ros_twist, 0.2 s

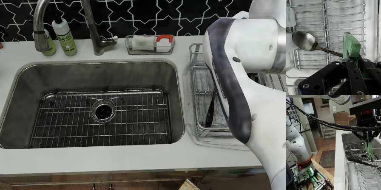R 186 -525 238, -5 -20 -98, -57 81 -14, 7. Camera 138 -32 778, 37 -38 -85, -74 -67 -2

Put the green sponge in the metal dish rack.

twist: {linear: {x: -0.059, y: -0.053, z: -0.018}, angular: {x: 0.02, y: 0.01, z: -0.02}}
gripper: {position: 0.000}
